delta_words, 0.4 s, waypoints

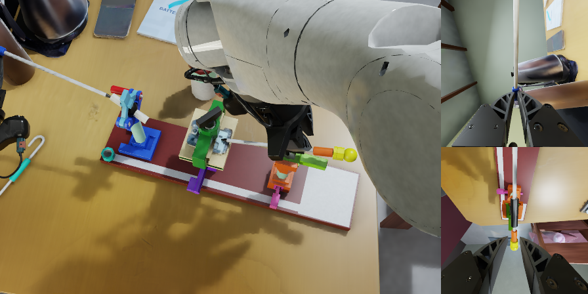R 134 632 295, 47 87 -12, 23 1 97, 22. L -363 634 442, 11 -9 99, -17 98 11, 13. Camera 834, 0 91 41, 100 0 0

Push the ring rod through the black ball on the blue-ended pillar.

R right 0 close 1 L up 11 away 22 tipaway 1 cw 5 tipleft 3 close 13
